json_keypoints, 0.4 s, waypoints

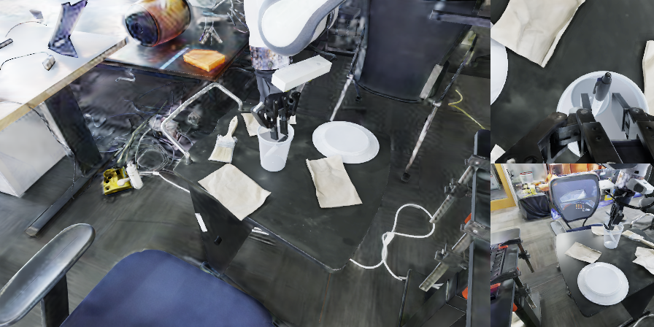R 637 9 115, -22 9 -97, 41 91 -1, 28. Camera 427 585 599, 34 -63 -70, -88 -47 0
{"arm": {"points": [662.9, -1.1, 231.5, 627.0, -12.6, 115.0, 646.9, 31.1, 114.5]}}

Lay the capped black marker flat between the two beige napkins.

{"arm": {"points": [657.7, 2.9, 208.0, 624.1, -7.2, 90.7, 645.1, 35.8, 90.8]}}
